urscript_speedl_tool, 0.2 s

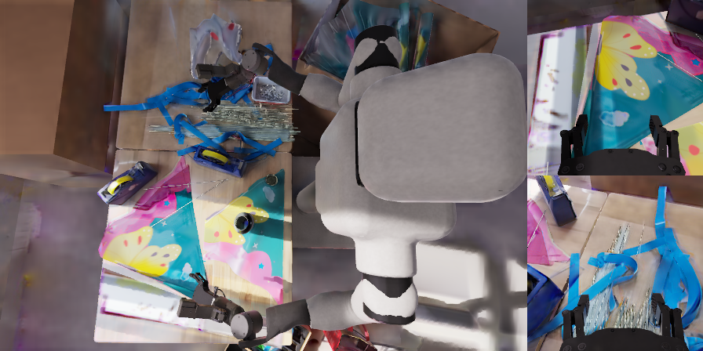R -223 932 444, -78 59 -20, -26 -1 97, 72. L -247 930 -222, -79 57 23, 28 1 96, 72. Camera 1126, 0 99 17, 100 0 0

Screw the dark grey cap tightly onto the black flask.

speedl(in_tool([-0.055, -0.124, -0.061, 0.34, -0.15, -0.38]), a=5) # right
rq_move(0) # right
speedl(in_tool([0.000, 0.000, 0.000, 0.00, 0.00, 0.00]), a=5) # left
rq_move(0) # left
